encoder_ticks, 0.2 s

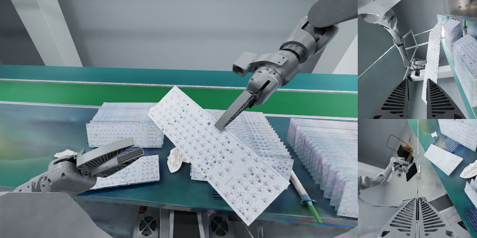R joints 50 -57 -137 -103 94 -60 70, 61 -82 335, -43 71 -56, 57 -28 -78, 3. L joints 139 39 -36 -124 81 -59 58, -11 131 320, 34 -89 30, 33 -18 -93, 45. Base. Camera -235 26 569, 81 0 -59, 0 -100 0
2616,1402,490,873,3122,1362,2849,3,3628,2487,1638,641,2972,1374,2713,45,0,0,2048

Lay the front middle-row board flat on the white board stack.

2600,1363,489,868,3238,1348,2794,0,3628,2487,1638,641,2972,1374,2713,45,0,0,2048
